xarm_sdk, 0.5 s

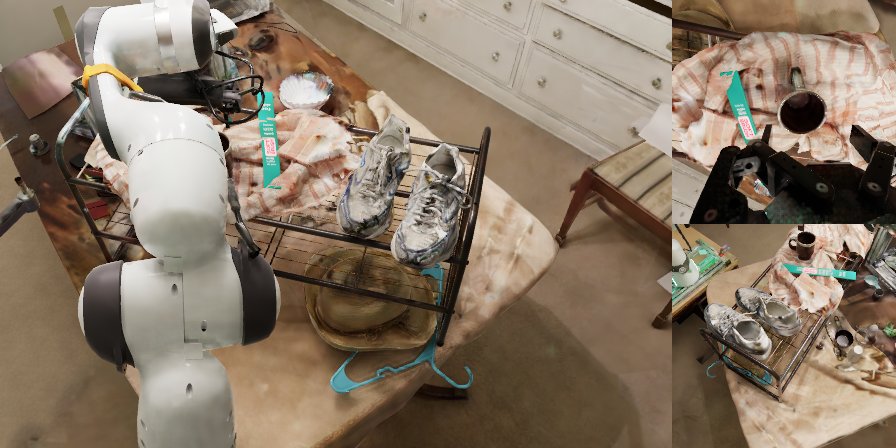R 570 316 460, 8 3 -100, -33 94 0, 89. Camera -111 -265 1245, 57 26 -78, 42 -91 0
arm.set_servo_cartesian([569.9, 315.8, 460.0, -179.9, 5.0, -160.5])
arm.set_gripper_position(850)

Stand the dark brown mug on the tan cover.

arm.set_servo_cartesian([572.0, 315.0, 420.6, -179.9, 4.9, -160.5])
